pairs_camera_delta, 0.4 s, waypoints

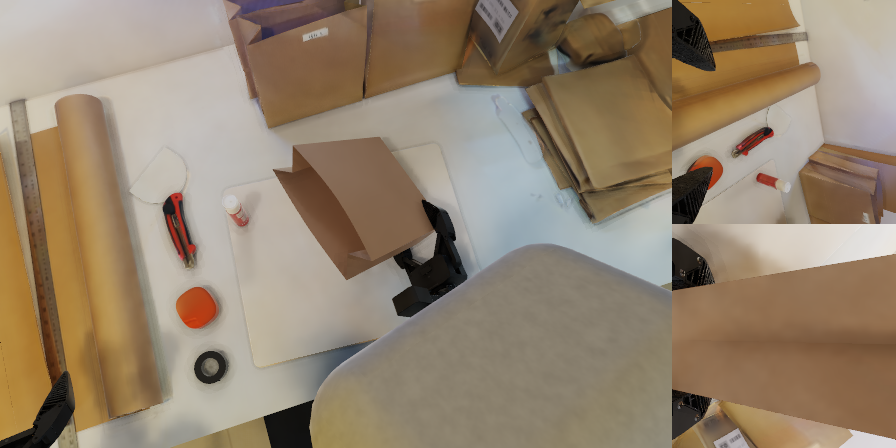R 140 -21 894, -27 -82 50, 64 -54 -55, 69. L -401 188 630, 7 -63 77, 100 7 -4, 92. Camera 909, 0 -27 -96

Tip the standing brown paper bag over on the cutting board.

R: position x=-8 y=+5 z=-11 rotation rx=+9.4 ry=+9.5 rz=+5.3 grip=-41
